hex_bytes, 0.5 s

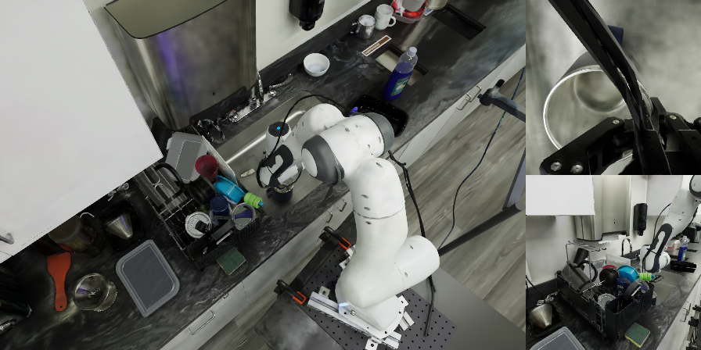R 49 1309 660, 1 100 -1, -61 1 79, 6. Camera 1251, 0 89 45, 100 1 0

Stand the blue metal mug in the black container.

6F27E138A8017FA81AFFA
